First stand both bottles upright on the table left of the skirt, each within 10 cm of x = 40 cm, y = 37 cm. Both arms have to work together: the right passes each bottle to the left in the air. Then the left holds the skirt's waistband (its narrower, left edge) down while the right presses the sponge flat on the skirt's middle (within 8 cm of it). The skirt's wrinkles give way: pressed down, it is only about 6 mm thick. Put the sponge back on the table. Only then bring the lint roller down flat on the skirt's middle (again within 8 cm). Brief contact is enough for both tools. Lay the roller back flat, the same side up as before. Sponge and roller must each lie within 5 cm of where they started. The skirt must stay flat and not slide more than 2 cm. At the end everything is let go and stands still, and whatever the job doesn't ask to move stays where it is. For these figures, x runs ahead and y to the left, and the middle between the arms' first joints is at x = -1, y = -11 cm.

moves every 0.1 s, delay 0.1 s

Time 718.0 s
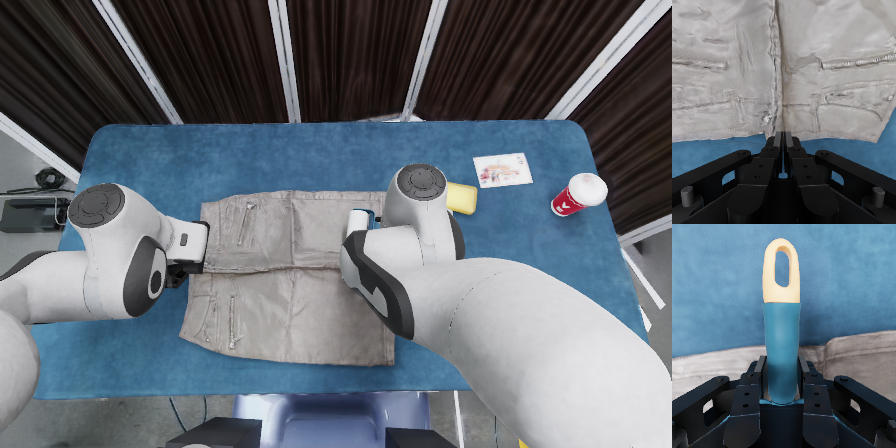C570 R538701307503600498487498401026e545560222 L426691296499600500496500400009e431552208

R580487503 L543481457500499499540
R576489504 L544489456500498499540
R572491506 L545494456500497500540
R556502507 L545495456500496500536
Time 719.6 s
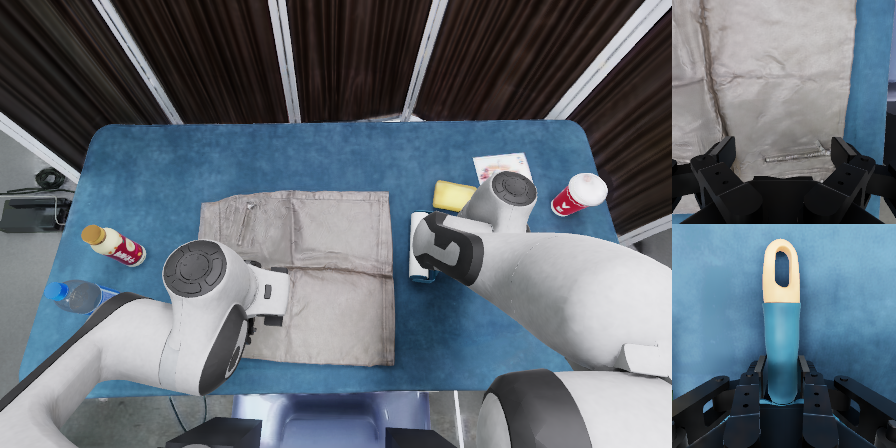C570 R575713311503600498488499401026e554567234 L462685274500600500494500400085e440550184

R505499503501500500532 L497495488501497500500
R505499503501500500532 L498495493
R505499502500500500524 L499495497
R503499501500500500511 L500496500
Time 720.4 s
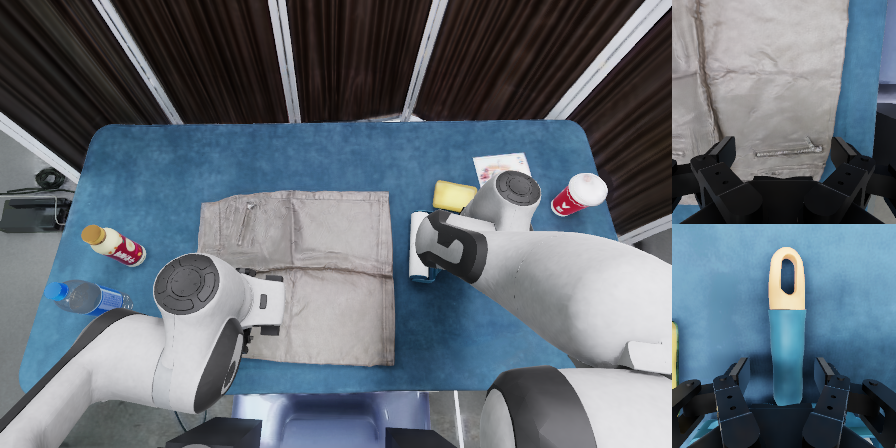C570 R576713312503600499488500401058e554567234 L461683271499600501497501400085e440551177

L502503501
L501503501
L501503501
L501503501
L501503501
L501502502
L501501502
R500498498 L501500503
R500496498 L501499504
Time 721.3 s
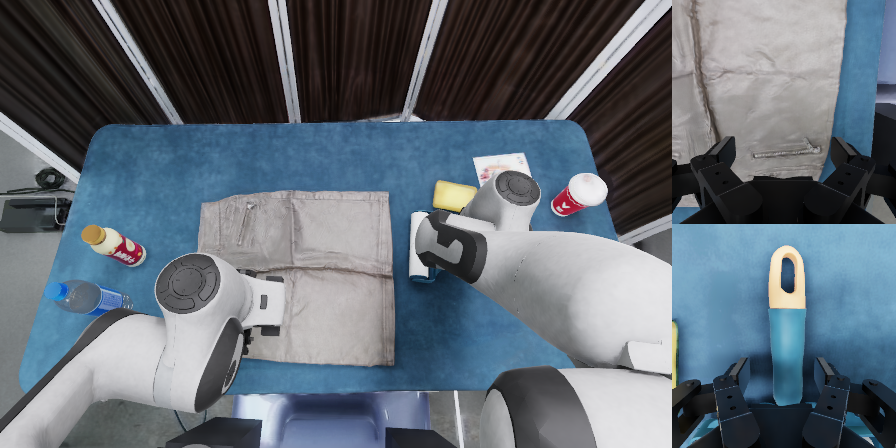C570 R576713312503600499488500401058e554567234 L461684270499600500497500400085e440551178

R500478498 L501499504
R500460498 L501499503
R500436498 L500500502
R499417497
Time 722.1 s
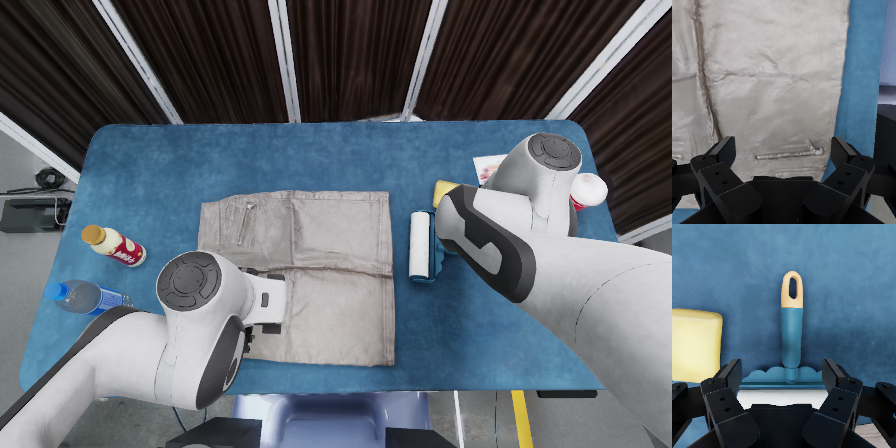C570 R577687314503600499490500401078e557558219 L462684271500600500497500400085e440551179

R497483491
R498494491
R499498492
R499498493
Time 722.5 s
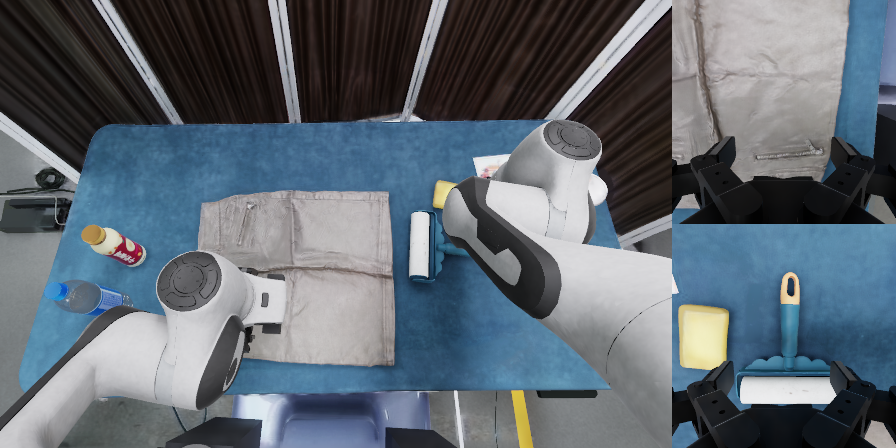C570 R577681313502600500490500400085e558556214 L462684271500600500497500400085e440551179

R499498493
R499498493
R498498493
R498498494
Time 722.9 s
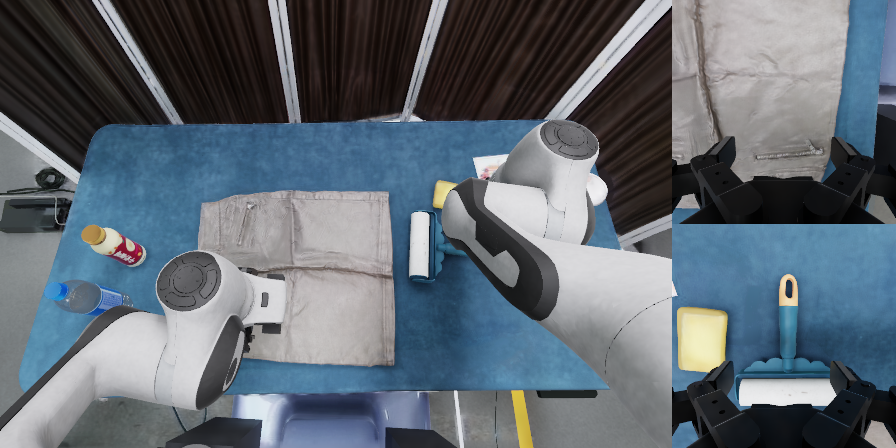C570 R577681313503600499489499401085e557556214 L462684271500600500497500400085e440551179

R498497495
R499496497
R500496498
R500497499
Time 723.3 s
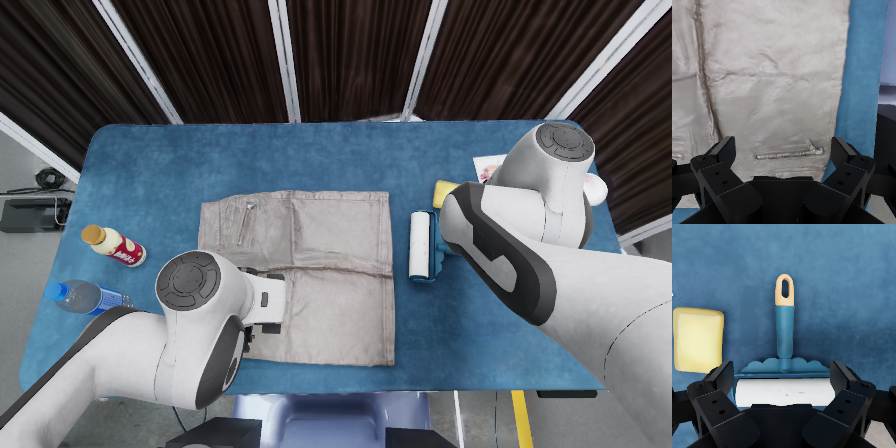C570 R576681312504600499489499401085e557555213 L461684271500600500497500400085e440551179

hold
hold
hold
hold
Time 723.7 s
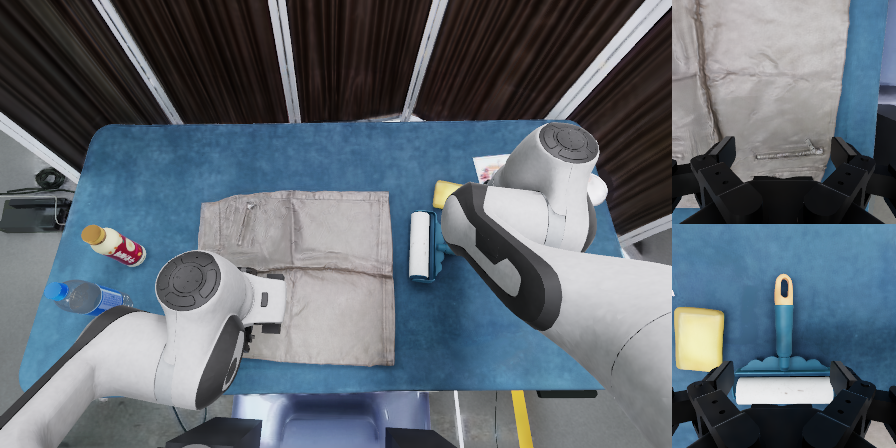C570 R576680311503600499489500401085e558555212 L461684271500600500497500400085e440551179

hold
hold
hold
hold
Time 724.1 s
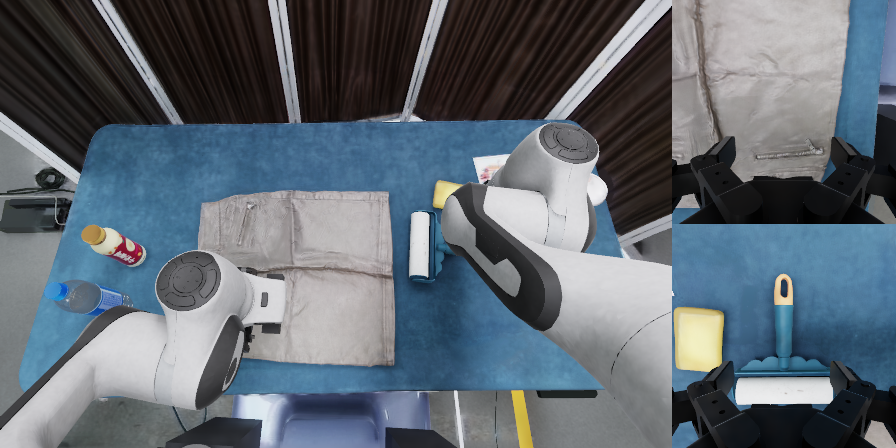C570 R576680311503600499489500401085e558555212 L461684271500600500497500400085e440551179

hold
hold
hold
hold
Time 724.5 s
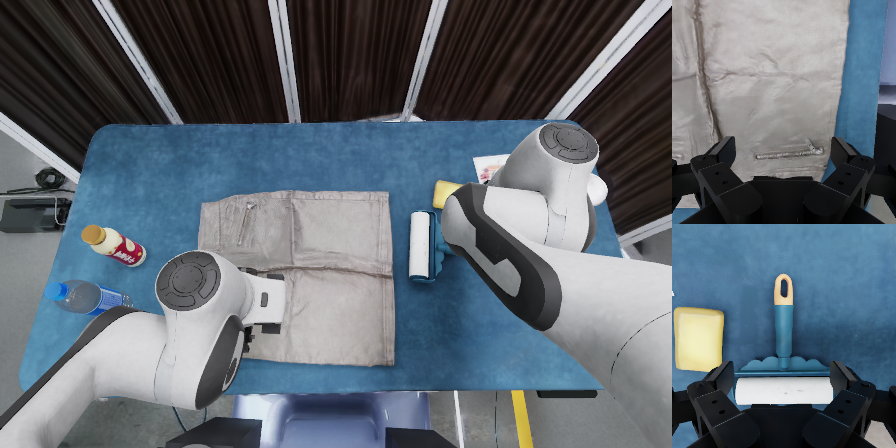C570 R576680311503600499489500401085e558555212 L461684271500600500497500400085e440551179

hold
hold
hold
hold
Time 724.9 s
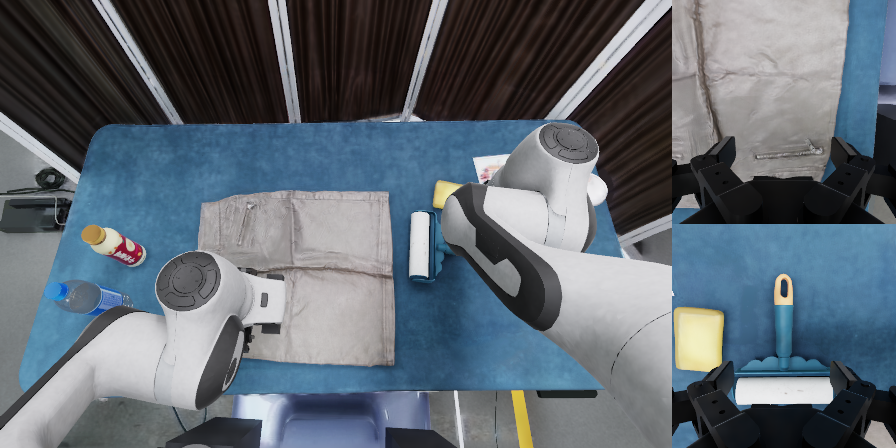C570 R576680311503600499489500401085e558555212 L461684271500600500497500400085e440551179

done
